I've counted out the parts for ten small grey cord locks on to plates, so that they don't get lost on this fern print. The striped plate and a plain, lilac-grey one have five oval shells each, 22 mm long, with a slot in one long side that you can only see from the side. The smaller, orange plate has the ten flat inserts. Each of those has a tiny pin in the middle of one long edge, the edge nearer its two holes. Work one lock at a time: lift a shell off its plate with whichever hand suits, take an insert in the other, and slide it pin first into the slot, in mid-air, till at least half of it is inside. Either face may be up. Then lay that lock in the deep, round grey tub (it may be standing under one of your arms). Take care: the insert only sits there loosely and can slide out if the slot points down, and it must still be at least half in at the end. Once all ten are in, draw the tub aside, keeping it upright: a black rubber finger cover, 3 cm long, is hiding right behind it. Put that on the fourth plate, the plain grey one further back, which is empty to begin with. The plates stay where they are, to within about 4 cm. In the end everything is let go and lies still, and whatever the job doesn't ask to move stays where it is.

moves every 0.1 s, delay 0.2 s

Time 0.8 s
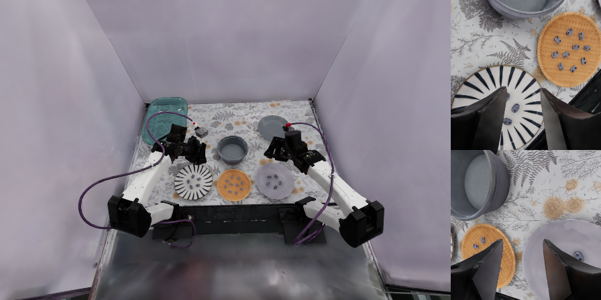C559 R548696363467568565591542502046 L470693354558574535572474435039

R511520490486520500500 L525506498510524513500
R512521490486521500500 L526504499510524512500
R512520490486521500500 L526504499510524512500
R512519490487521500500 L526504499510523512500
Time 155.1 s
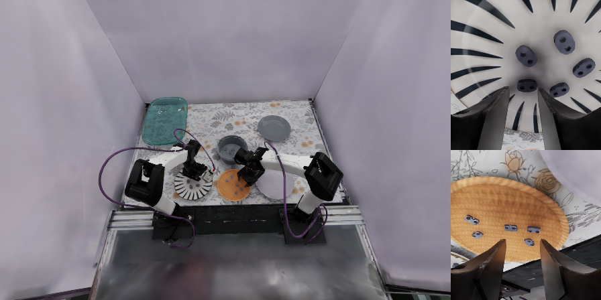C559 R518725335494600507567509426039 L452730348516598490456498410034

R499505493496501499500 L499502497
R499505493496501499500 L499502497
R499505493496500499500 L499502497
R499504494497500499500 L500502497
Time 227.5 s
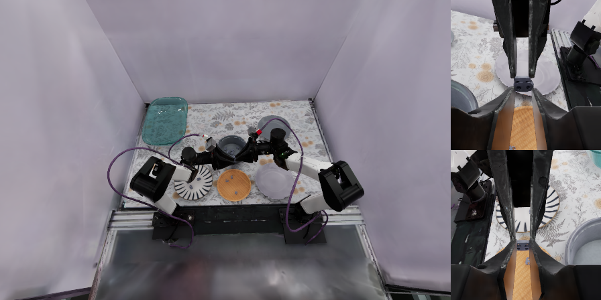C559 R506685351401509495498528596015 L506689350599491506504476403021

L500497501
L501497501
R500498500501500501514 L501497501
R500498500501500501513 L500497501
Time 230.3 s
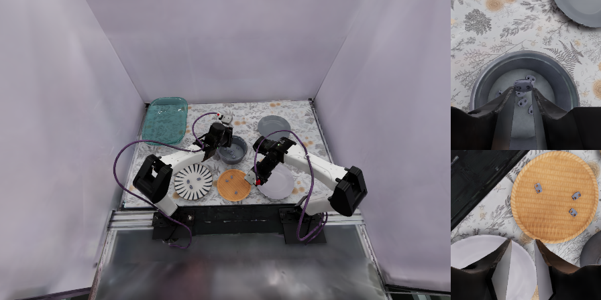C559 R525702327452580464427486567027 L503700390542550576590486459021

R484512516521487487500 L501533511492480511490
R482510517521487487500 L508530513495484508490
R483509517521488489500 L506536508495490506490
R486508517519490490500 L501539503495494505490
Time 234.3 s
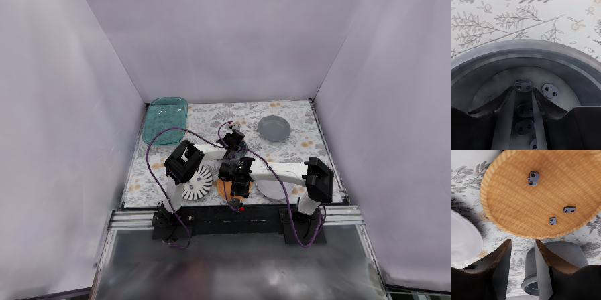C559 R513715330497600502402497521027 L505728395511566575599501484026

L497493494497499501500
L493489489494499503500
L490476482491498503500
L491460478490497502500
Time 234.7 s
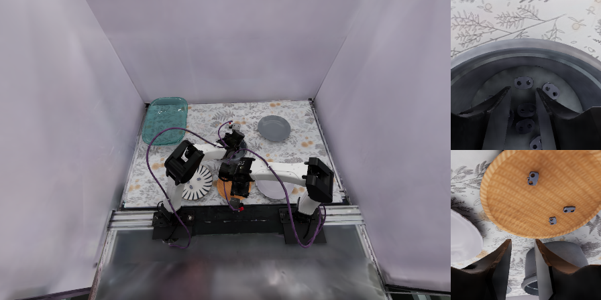C559 R513715330497600502402497521027 L505729394510567574599502485029

L494460482493498501500
R493504503 L494453483494498498500
R485508506 L491454481494498497500
R478512509 L488452478492497497500
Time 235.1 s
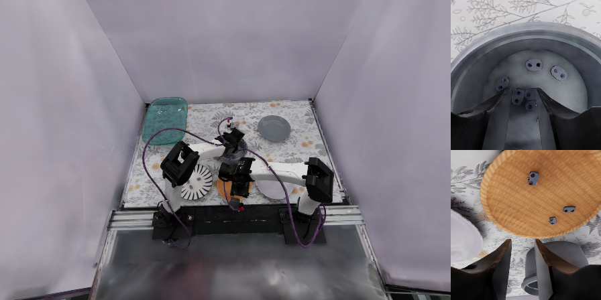C559 R513715330497600502402497521027 L502723390506572569599504488029

R472514510500500501500 L483450476492497495500
R469513512 L478452474492497494500
R470511512501500504500 L471458470491497494500
R475507509501500503500 L478471475492498496500
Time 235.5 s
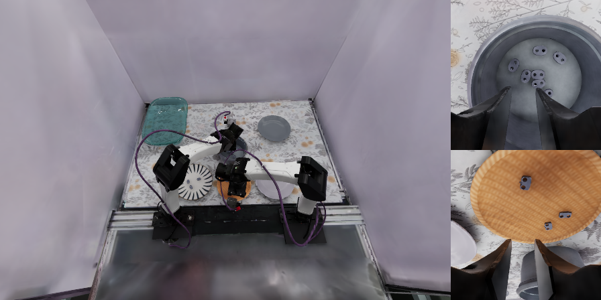C559 R510718331499600501402499521027 L499714386504575566600502491029

R478508509 L475483471490498497500
R478509508 L471493467488498498500
R477511509 L464496462487498497500
R481510508 L471495469490498497500
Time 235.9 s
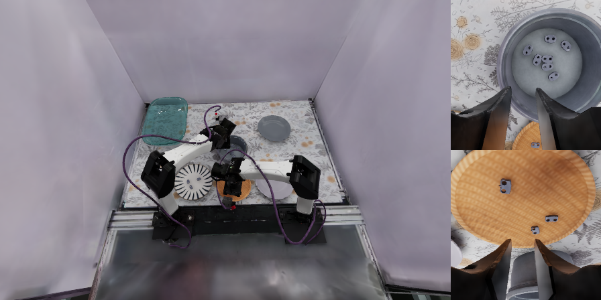C559 R505721333497600501402497521027 L491702380505578562600497496029

R482509507 L473497468490499497500
R482508507 L474503467489499497500
R480509508500500501500 L468510462487498498500
R480510508 L465512460486497497500
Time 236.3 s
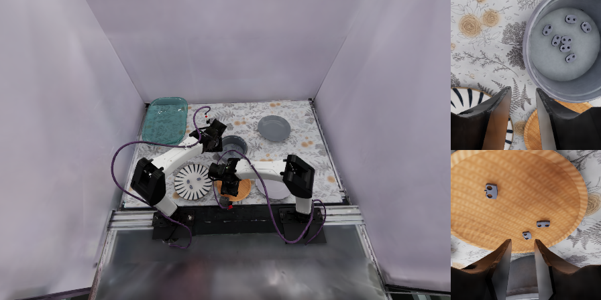C559 R502724334498600501402497521027 L481701373504582557600494501029

R482510508 L468512459487497496500
R484508507 L473513461487498496500
R485507506 L476518461487498496500
R486506506 L478522462487498496500
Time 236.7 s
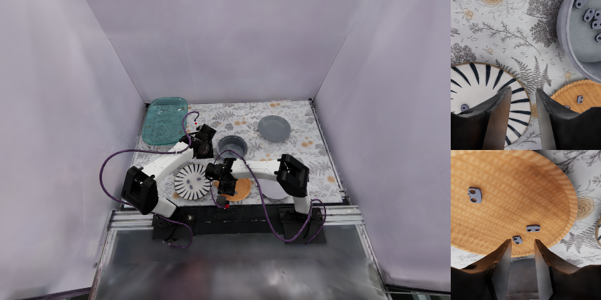C559 R498726335498600501402498521027 L470705364502587549600493507029

R487506506 L480522465488498496500
R489505505 L483523468489497496500
R490504504 L487522473490497497500
R491503504 L490522475491497497500
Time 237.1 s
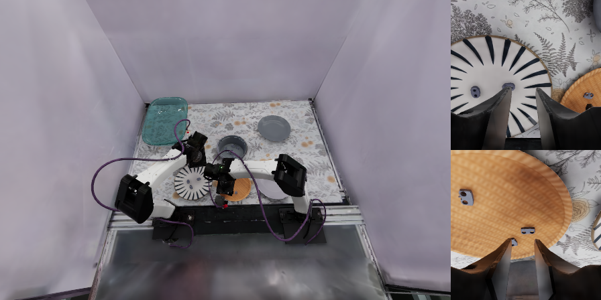C559 R497727336498600501402498521027 L462712355502592540599493512029

R491503504 L494518481493498497500
R491503504 L499514487494498497500
R492503504 L503511492495499498500
R496502502 L506511494495500498500
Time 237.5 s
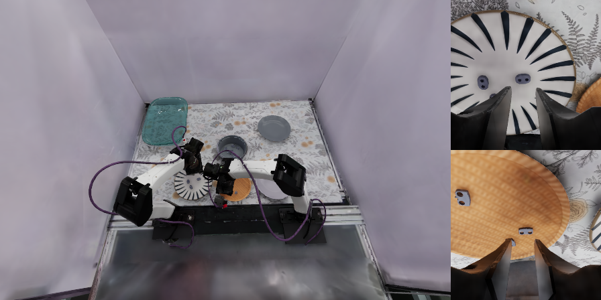C559 R496727336497600501402497521027 L458720348500595532598495517029

R498501501 L505513493493500499500
L505514491493501500500
L505512491493501500500
L505511491493501500500
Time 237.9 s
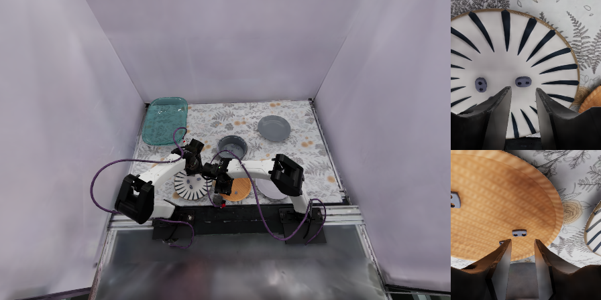C559 R494728337497600502402497521027 L458723348499595530598495519029

L504511491493501500500
L504508491494501499500
L504505492496502499500
L504503492496502499500
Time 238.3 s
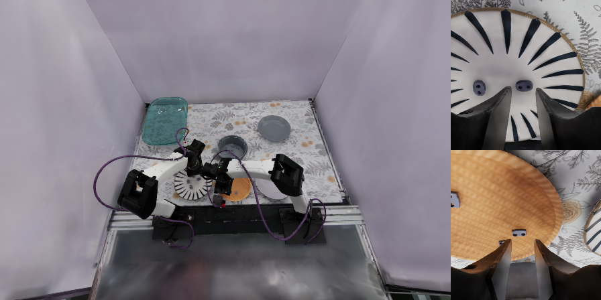C559 R494728337497600502402497521027 L458726348497596526598497520029

L504503491496502499500
L504503491496502499500
L504503491496502499500
L503502492496502499500
L501502493496501499500
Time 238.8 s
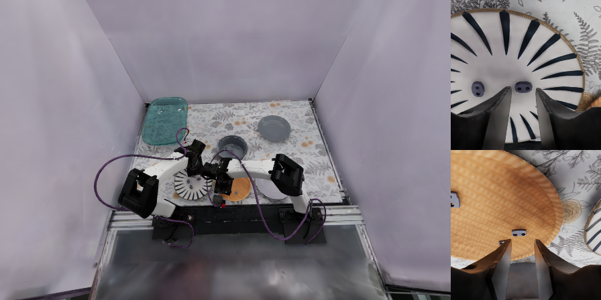C559 R494728337497600501402497521027 L458726348497596526598497520029

L500501494
L499501495
L499500497
hold
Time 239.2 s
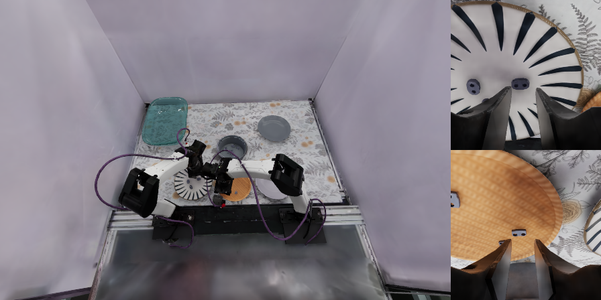C559 R494728337497600501402497521027 L459727346499597523598496519029

hold
hold
hold
hold
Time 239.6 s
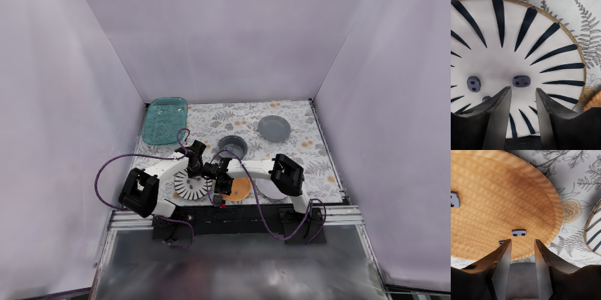C559 R494728337497600501402497521027 L459727345499598522598497519029

R501504500499500498500 L499501500
R502508499499500497500 L499502500500500501500
R503511499499500496500 L499503500
R505510498499500496500 L499503500
R505507498499500497500 L498505499498500502500
R504505498 L497507499498500502500
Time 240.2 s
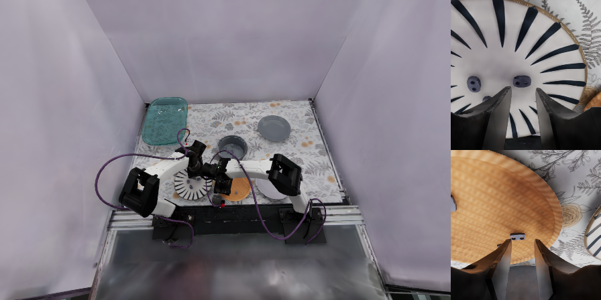C559 R494730337498600501402498521027 L459727345499598522598497519029

R504506498499499497500 L497509498497500503500
R504507498499499497500 L497507499497500502500
R504506498 L498505500
R503503498 L499502501
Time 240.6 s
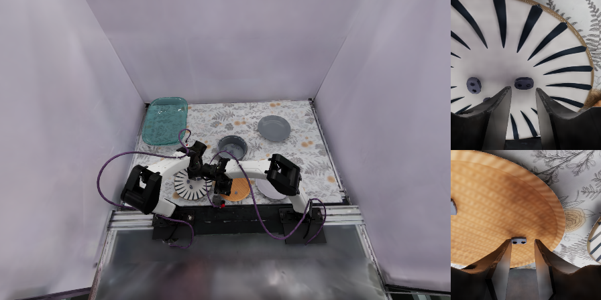C559 R494731337500600500402500521027 L458729344497598518598499519029

R503501499
R503501499
R503501498
R503501499
R502501499
R502501499
R501501499
R501501499
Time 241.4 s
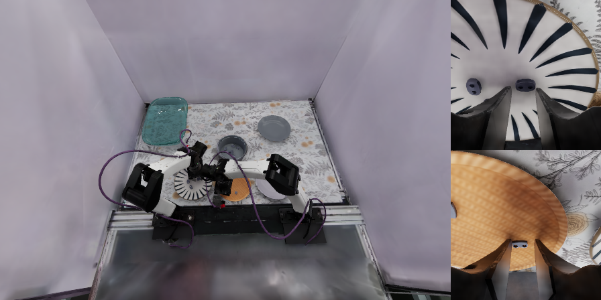C559 R494732337501600500402501521027 L458730344496599516598501519029

R502501499
R502501499
R502501499
R502501499
R502501499
hold
R502501499
R502501499
R502501499
R502501499
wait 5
R501501499500500499473 L500500500501500501471
R501501499500500500473 L499500500500500501471
R503501499500501499484 L499500500500500500481
R503501499500501499486 L499500500500500500480
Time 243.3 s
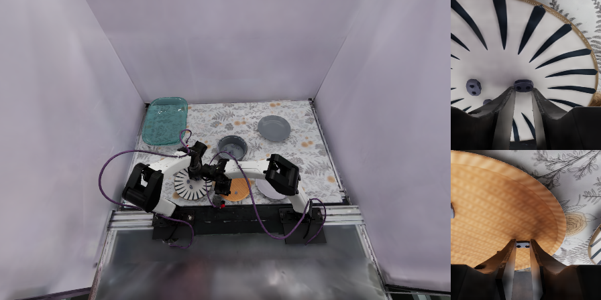C559 R494732337500600500402500520016 L458730344496598517598501519020

R502500499500501499486 L500500500500500500480
R503501499500500499486
R503490500496505503490 L503491500504504496490
R504480500491509506490 L506481501508508492490
R505473501487513510490 L511475501512513488490
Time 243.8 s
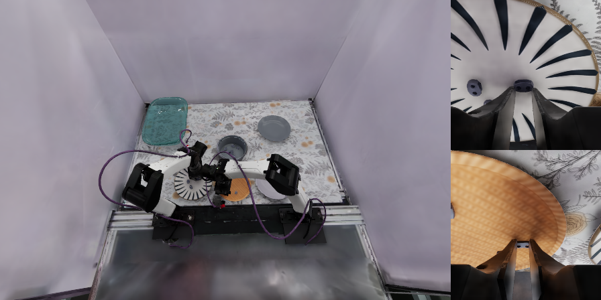C559 R494732337500600500402500520015 L458730344496598517598501519020

R504467503484517514490 L515476499513516485490
R500462504484519518490 L518483495512518484490
R497461502484519520490 L520488495511519484490
R496462501483519520490 L523488497511519483490
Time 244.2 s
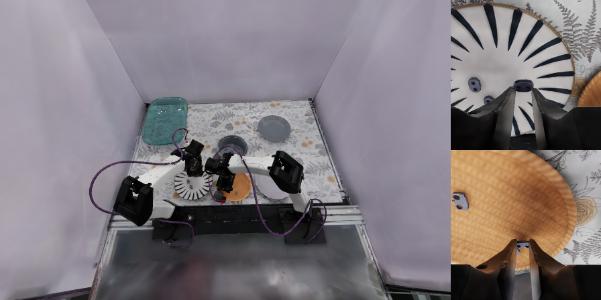C559 R498729338495599489405498531015 L460722346508595531599490508020

R495463501483518520490 L525487499513520483490
R494464502483518521490 L526486500514520482490
R495463503483518521490 L527486501514520482490
R494462503483519522490 L528485502515520481490
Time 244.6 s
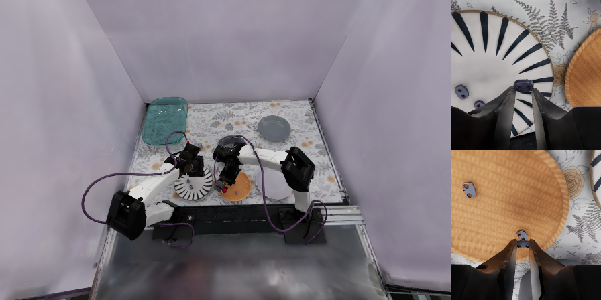C559 R500722340478595477413492549015 L465718346526588540597476489020

R492460505483519522490 L528484503515520481490
R491460506484518523490 L528484502515520480490
R490459507484518523490 L529482503516520480490
R491459507484518524490 L530481502517521480490
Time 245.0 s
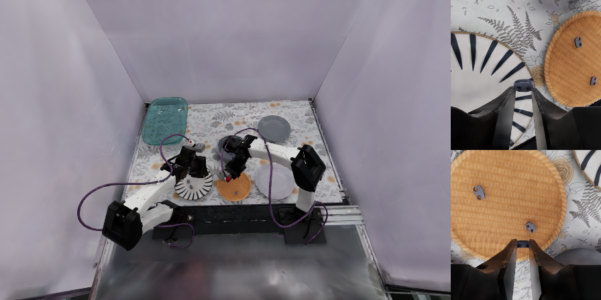C559 R503716340463587468423491564015 L471714346543578545590467472020

R491458508484518524490 L531480502517521480490
R491457509485518524490 L530478502518521479490
R490456510485518524490 L530477502519521479490
R490455510486517525490 L529476501519522479490
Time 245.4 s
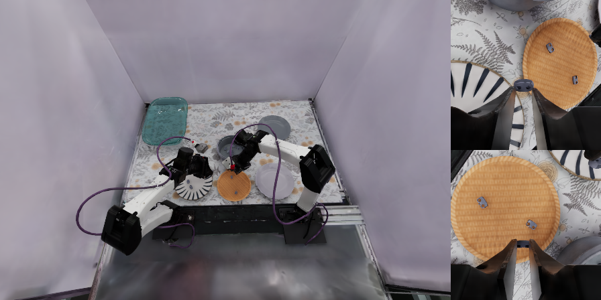C559 R506710342443574463441494580015 L478710346563562546576458451020

R491454511486517525490 L530474501520522479490
R492453512486517525490 L529474501520522479490
R492452513486517525490 L528476499519522479490
R493451514487516525490 L527475498520522479490
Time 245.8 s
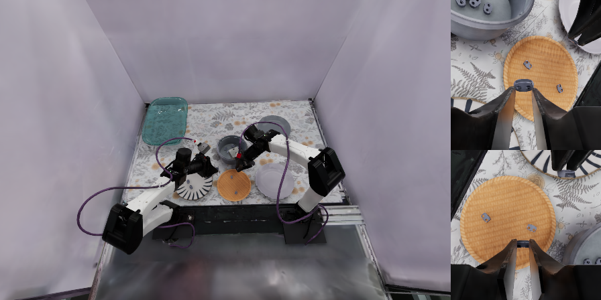C559 R507703344426558466458500591015 L486706348580544542560456433020

R494450514487516525490 L526473498520522479490
R494449515488516525490 L525471497521522479490
R495448516489516524490 L524469496521522479490
R496446517489515524490 L522469494521522479490
